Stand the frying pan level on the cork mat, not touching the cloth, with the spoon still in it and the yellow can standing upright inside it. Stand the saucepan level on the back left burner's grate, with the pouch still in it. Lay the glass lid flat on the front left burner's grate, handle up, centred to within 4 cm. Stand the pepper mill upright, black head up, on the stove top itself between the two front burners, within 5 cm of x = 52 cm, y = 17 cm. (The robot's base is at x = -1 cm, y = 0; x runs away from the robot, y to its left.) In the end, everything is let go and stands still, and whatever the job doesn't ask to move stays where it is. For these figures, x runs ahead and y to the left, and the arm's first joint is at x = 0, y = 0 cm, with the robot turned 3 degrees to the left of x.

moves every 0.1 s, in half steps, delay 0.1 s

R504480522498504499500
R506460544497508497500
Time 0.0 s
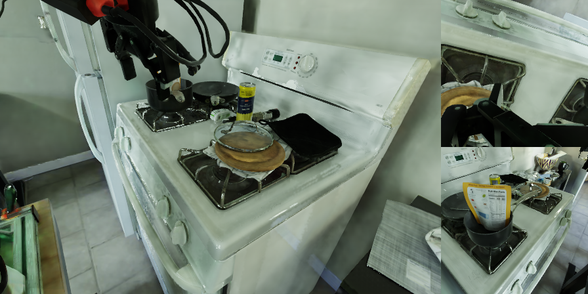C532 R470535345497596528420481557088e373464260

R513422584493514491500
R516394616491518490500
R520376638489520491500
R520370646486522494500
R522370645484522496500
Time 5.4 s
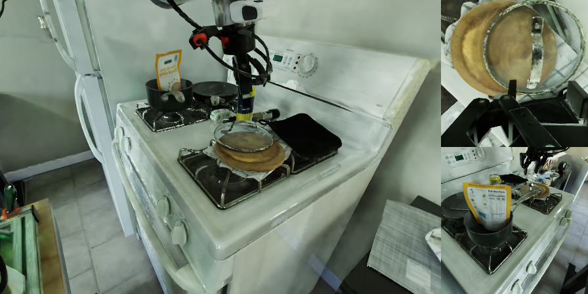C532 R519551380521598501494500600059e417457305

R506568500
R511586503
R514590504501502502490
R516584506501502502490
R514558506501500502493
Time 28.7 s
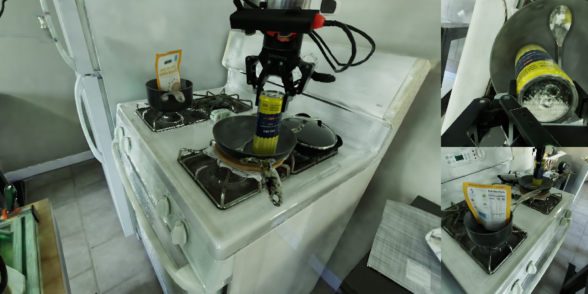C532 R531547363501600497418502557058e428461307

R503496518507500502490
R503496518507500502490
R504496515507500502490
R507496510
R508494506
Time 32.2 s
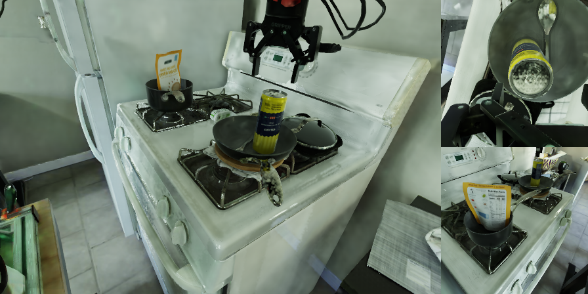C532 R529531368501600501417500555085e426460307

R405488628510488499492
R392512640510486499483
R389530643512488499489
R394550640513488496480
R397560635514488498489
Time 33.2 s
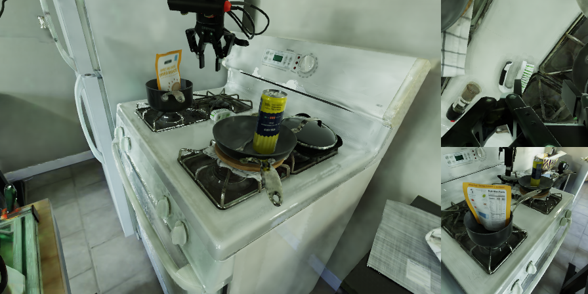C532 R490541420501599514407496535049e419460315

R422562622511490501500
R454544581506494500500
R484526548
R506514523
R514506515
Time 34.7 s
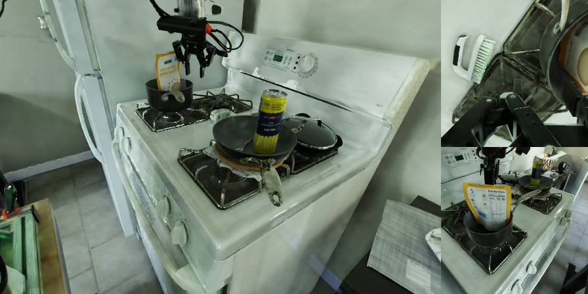C532 R481548436500598518405495531049e422463321

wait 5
R487520499
R478540502
R472552504
R469558507
R474562505
R481562505
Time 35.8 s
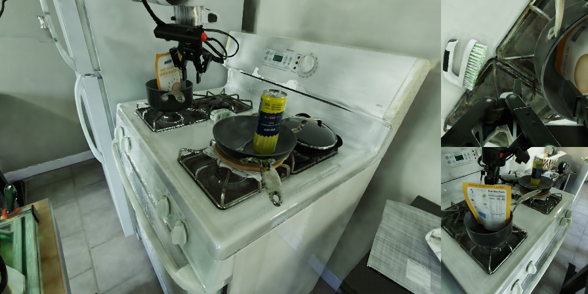C532 R477556437500598518405494531049e422464322

R486566502501502498485
R490572503501502498485
R492554500502500499488
R494534500
R496512501500500500467
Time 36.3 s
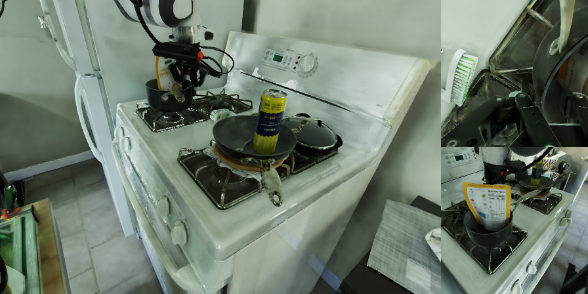C532 R475566437500598518405494531033e424465324

R496502501501500498467
R496498501501500498470
R498496499501500498480
R497498497499500498489
R498498494
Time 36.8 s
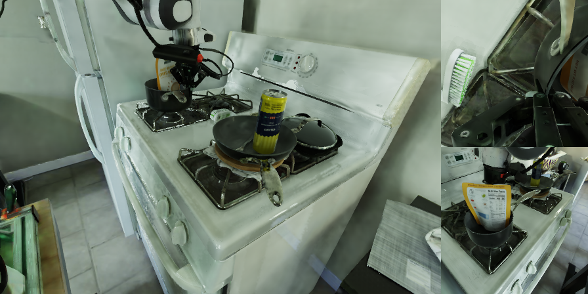C532 R475566438500598518405494531004e424465324

R498472494500504500500
R501446496500506500500
R506422500500520500497
R510402507500532500497
R519398515499552498497
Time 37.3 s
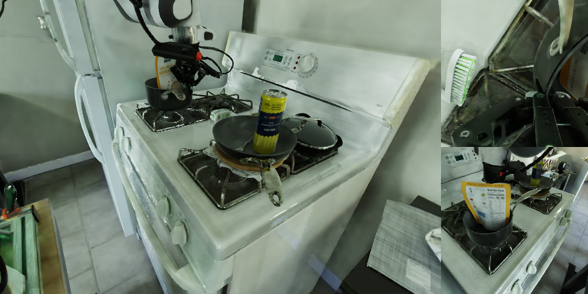C532 R476563438501598518407494537004e423465324

R525404522499566498497
R528424527500576500497
R532440533500582500497
R537456535501586502497
R541468542501588502497
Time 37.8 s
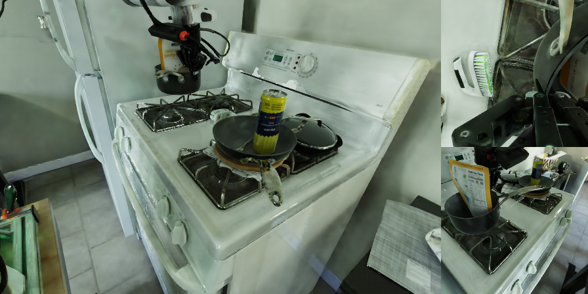C532 R480552442510598515434495575004e422466326

R542476546501590502497
R543478548500590500497
R543480550500590500497
R543480550502590499497
R544488552502588499497
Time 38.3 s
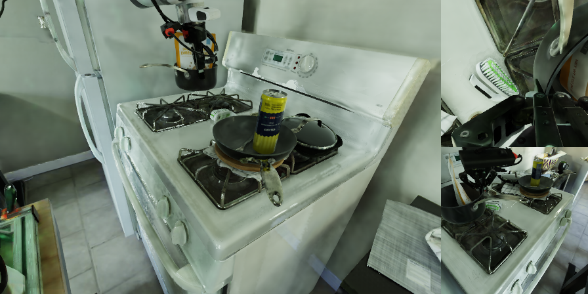C532 R487553447516598507486496599004e425472335

R543494550502586499497
R540512547501576498497
R535526544501564498497
R527540536501546498497
R521548529501532498497
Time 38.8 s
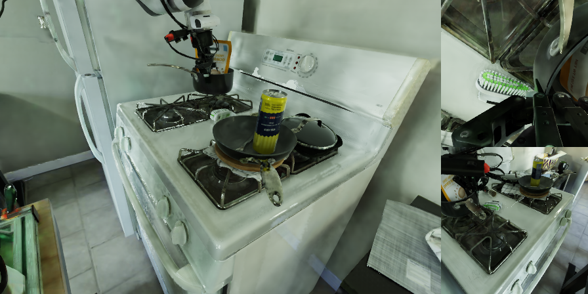C532 R492561453517598499532496595004e428482345

R512534521501518498497
R509518518501510498497
R500500500500500500497
hold
hold
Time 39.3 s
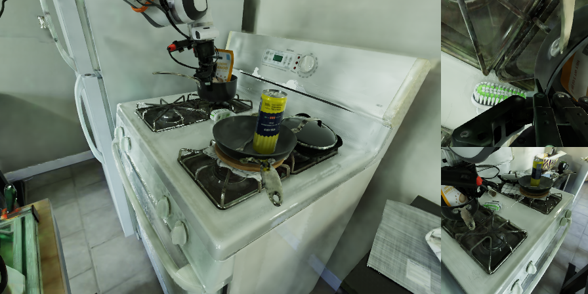C532 R493566454517598497538496592004e429486348

hold
R500500500500500500520
R500498500500500500520
R500498500500500500517
R499500498500500500508
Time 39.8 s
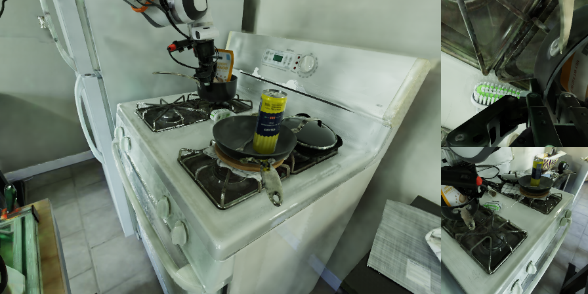C532 R493566454517598498538496592023e429486348

R499474498
R499450496
R499434490498498501500
R499428482496496501500
R504436470496488499500
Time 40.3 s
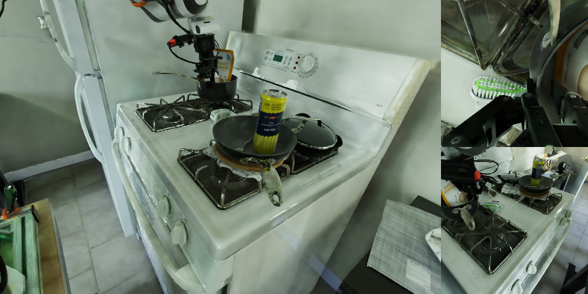C532 R494559454518598499538494592023e429484347

R511448457494482500500
R534464436493470496505
R553478415490458494505
R585506403491444490523
R607528401492432488519
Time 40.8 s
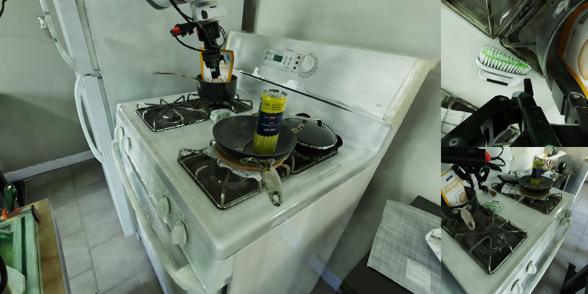C532 R502551447523597500519495598031e430480342

R625552411492426488535
R632564421494422487526
R638566451496424487517
R641564477498426486508
R632556504499434488500
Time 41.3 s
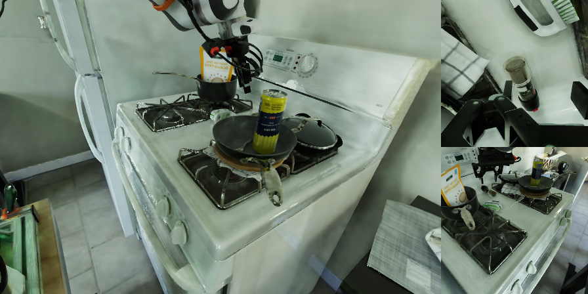C532 R530561434530595510472499596067e437479335

R624552526502442491500
R584536533503460495500
R549522534504476499500
R519510530505488503500
R505500526503494503500
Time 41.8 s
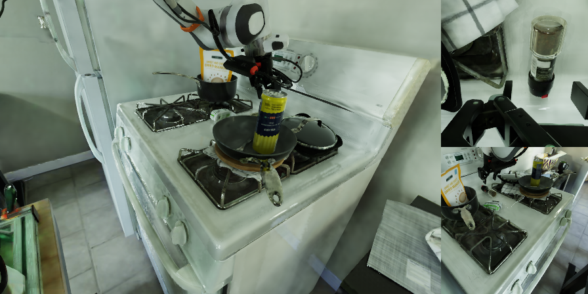C532 R546568435533593516450502587067e446487336

R501498518503496503500
R501500512
R500504506
R499506502
R499506498
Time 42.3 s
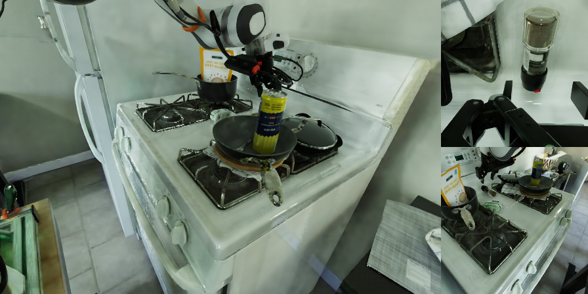C532 R546567437532593518448501586067e447488337

hold
hold
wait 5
R501522502
R503544503
R508570508500498500500
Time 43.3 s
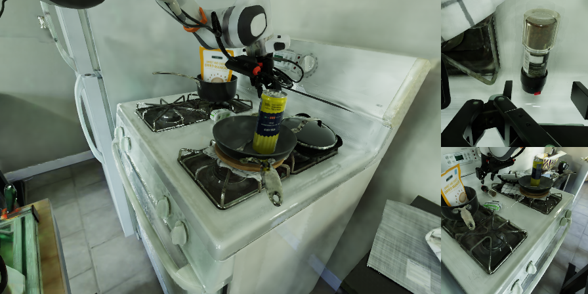C532 R546569437530594518448500586067e448490337

R511588511
R518588514
R521580515
R522550512
R520524511503498495500
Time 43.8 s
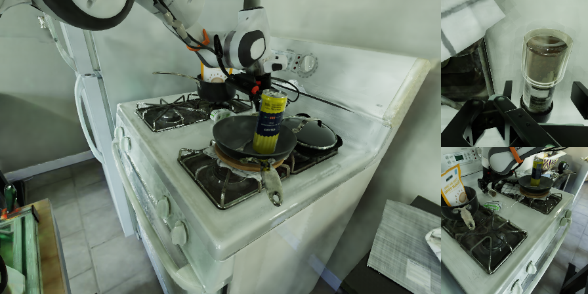C532 R546585438528594517448500585067e450495340

R517502508502498493460
R514492506502500493460
R512492505502500493460
R509492504503500495460
R509496504501500496460
